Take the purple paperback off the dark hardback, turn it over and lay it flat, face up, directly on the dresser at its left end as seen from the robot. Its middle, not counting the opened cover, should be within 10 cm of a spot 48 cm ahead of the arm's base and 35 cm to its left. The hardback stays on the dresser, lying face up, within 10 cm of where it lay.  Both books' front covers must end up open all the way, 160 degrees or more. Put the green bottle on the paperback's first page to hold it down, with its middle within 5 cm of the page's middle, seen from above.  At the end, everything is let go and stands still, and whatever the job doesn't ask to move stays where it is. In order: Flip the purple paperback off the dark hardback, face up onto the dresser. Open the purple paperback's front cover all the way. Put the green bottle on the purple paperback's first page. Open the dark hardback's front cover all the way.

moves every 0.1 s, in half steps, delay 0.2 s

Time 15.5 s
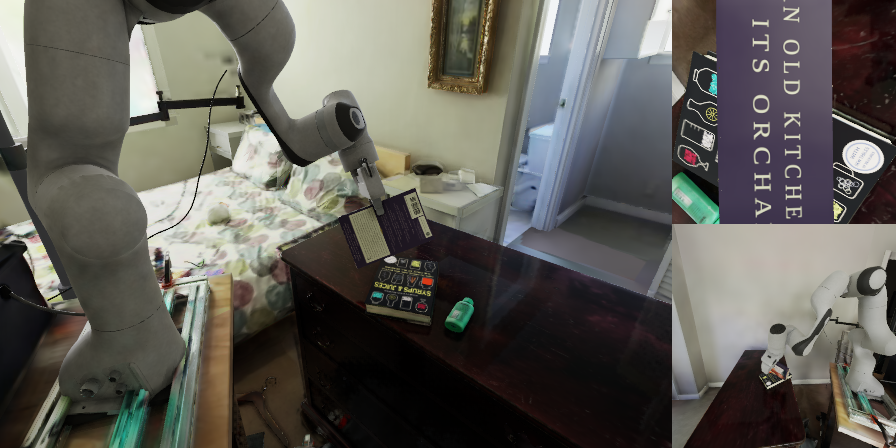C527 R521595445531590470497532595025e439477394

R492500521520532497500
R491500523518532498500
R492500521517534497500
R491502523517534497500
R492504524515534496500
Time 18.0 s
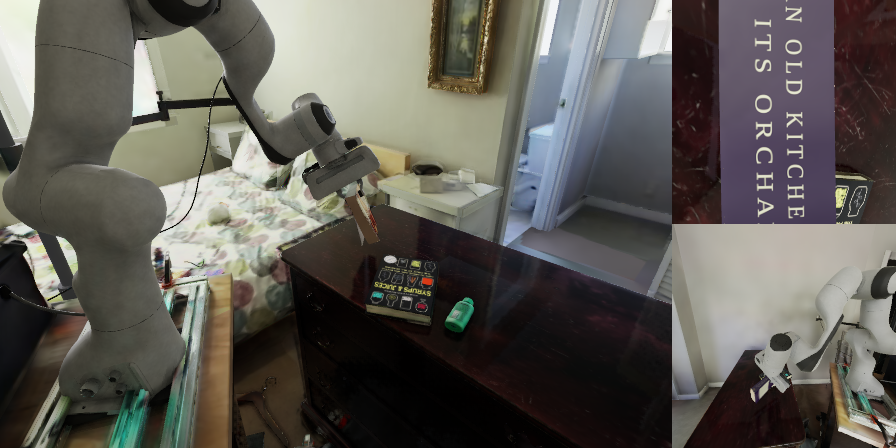C527 R508597471544586474589455502026e432481407

R496520522518530481500
R498530520518526486500
R496538519515522486500
R500550510509512491500
R503554507504502495500
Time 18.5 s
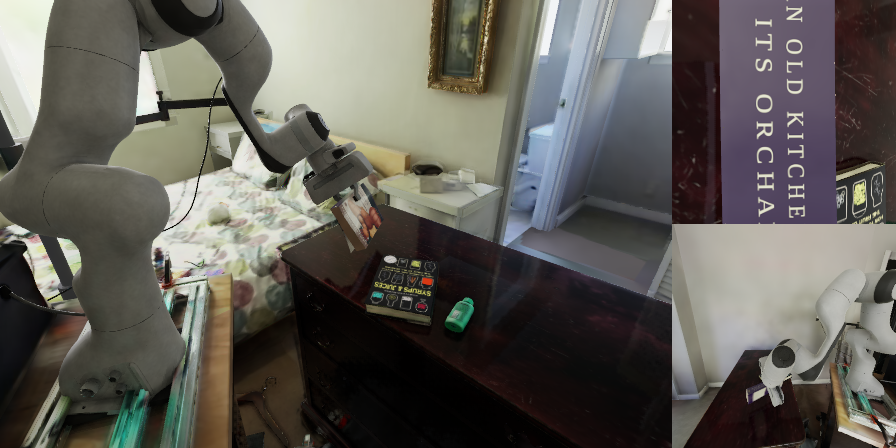C527 R505603477550583474577444469026e430486414

R506546502
R508536503
R505514504501500498514
R503504502501500498512
R500500503500500497521
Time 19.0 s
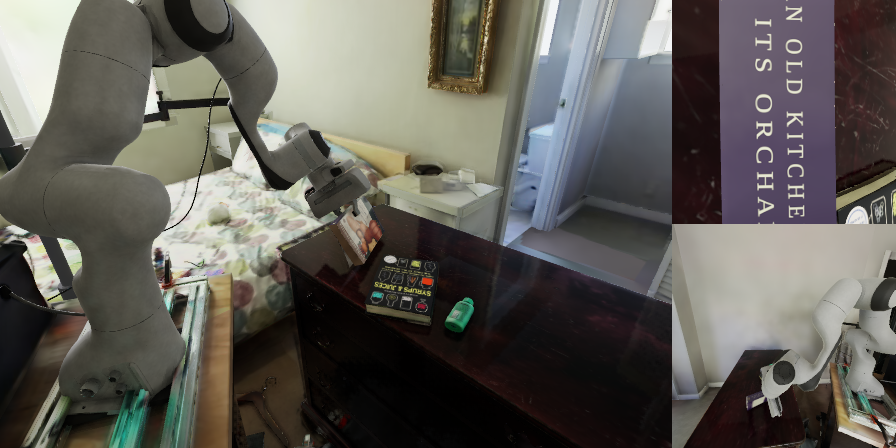C527 R505614478551582474574443465028e431491420

R496504502498500496511
R488512506496500492522
R483522510494500488513
R479534512493500485511
R481540513495500484500
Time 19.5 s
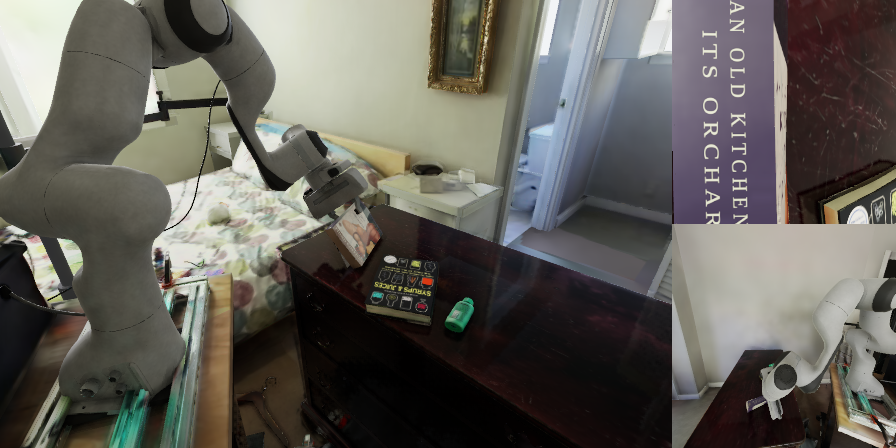C527 R503615479554580473572440466062e430493422

R485548511497500490500
R486554509
R494534505
R495530506
R495530506
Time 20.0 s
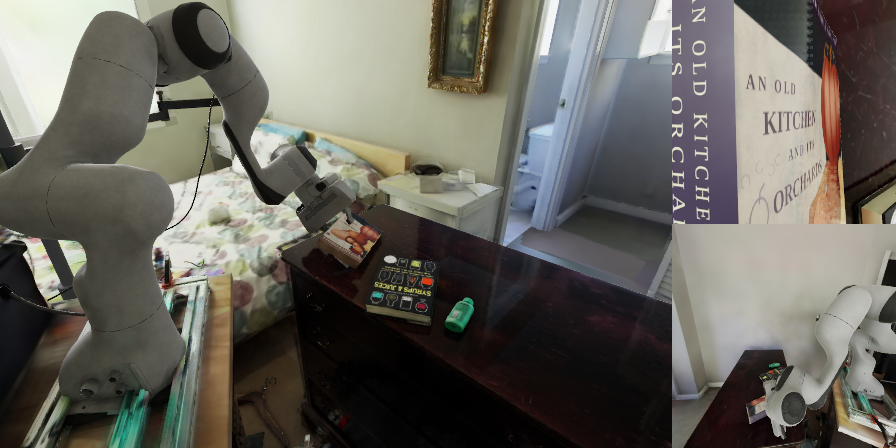C527 R498626481560574470567433468067e426500429

R494534505
R489522509
R485502511
R483500510
R484504505
